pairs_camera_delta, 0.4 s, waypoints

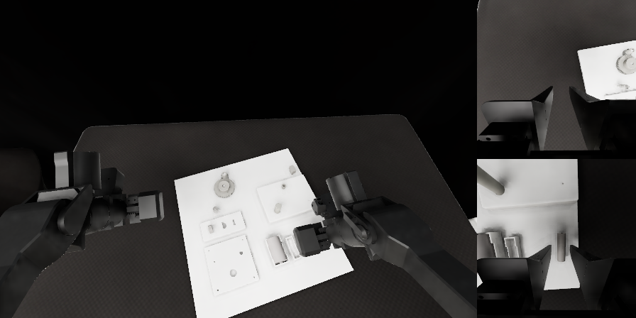R 218 190 548, -2 37 93, 98 -20 9, 30. L -252 117 513, -3 14 99, 99 -13 4, 26. Camera 605, -3 -55 -84

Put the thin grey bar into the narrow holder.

R: position x=+0 y=+3 z=+5 rotation rx=+0.0 ry=+0.5 rz=-0.3 grip=-11 | L: position x=-1 y=+0 z=-1 rotation rx=+0.0 ry=+0.0 rz=+0.0 grip=+1
